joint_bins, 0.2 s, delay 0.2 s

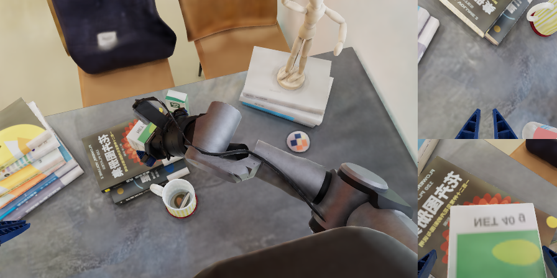R joints -49 -19 43 -77 147 -52 98, 504 67 119, 48 46 -75, 69 -72 0, 100. L joints -10 73 -7 -82 -69 -75 -42, 342 365 189, 20 -57 -80, -63 -70 34, 11. Camera 141 15 902, 37 -10 -92, -26 -97 0

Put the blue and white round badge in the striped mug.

130 115 123 127 108 126 114 230 128 128 128 128 128 128 128 28
